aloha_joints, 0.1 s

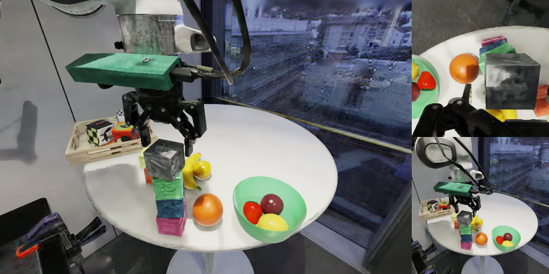R joints -10 -15 -10 -143 -2 129 -42, 415 -144 200, 0 0 -100, -42 91 0, 88. Camera 253 -419 400, 60 63 -48, 72 -69 -1
[-0.166, -0.263, -0.170, -2.504, -0.035, 2.256, -0.729, 1.00]

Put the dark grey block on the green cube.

[-0.168, -0.291, -0.167, -2.480, -0.043, 2.206, -0.723, 1.00]
